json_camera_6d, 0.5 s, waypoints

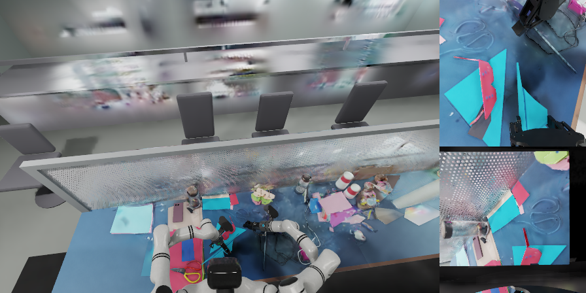R 159 504 1211, -64 28 72, 67 66 33, 0. L 40 616 1153, 30 67 67, 54 46 -70, 52. Camera 1375, -3 -67 -74
{"right": {"position": [0.159, 0.504, 1.211], "rotation": [0.382, -0.694, 0.611, 0.671, 0.662, 0.332], "gripper": 0.000}, "left": {"position": [0.040, 0.616, 1.153], "rotation": [0.786, -0.576, 0.223, 0.539, 0.463, -0.704], "gripper": 0.052}}

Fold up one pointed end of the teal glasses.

{"right": {"position": [0.125, 0.508, 1.222], "rotation": [0.383, -0.694, 0.610, 0.671, 0.663, 0.332], "gripper": 0.000}, "left": {"position": [0.013, 0.570, 1.178], "rotation": [0.522, -0.740, 0.424, 0.773, 0.200, -0.602], "gripper": 0.045}}
